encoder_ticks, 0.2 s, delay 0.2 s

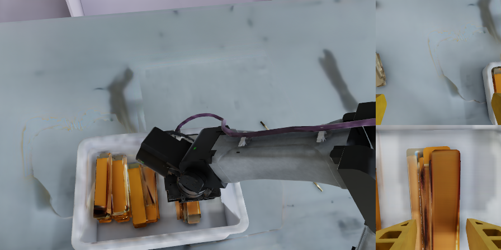R joints 61 104 64 -38 17 53, 217 -17 37, 35 4 -93, 11 -99 0, 40. L joints 12 77 97 -84 7 12, 271 350 305, 47 -1 -88, -1 -100 0, 93. Camera -115 -2 703, 60 -2 -80, -2 -100 1
2740,3226,2780,1616,2238,2646,40,2190,2919,3157,1093,2122,2180,93

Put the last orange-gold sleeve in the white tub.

2740,3186,2863,1484,2242,2645,42,2190,2919,3157,1093,2122,2180,93
